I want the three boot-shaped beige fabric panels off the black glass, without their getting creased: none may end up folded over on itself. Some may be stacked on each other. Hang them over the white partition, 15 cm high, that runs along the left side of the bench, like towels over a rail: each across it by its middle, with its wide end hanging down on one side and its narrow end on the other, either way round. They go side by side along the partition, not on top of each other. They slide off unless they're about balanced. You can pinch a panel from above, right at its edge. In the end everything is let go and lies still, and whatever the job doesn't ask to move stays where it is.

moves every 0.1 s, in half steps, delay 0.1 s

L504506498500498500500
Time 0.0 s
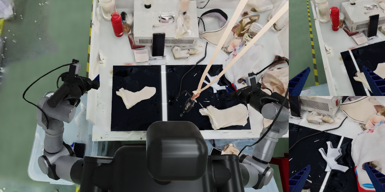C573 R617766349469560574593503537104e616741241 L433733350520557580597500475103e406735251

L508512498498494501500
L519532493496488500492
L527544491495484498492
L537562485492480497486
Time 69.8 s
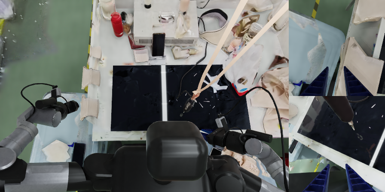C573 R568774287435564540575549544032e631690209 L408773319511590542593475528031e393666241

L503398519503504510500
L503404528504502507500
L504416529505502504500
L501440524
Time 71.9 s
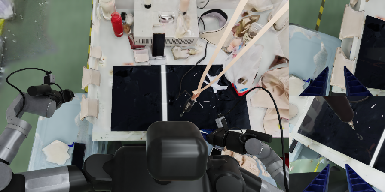C573 R568774287435564540575549544032e631690209 L408748325506590544595482525031e396661235

hold
hold
hold
hold
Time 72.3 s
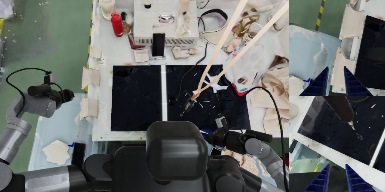C573 R568774287435564540575549544032e631690209 L408748325506590544595482525031e396661235

done
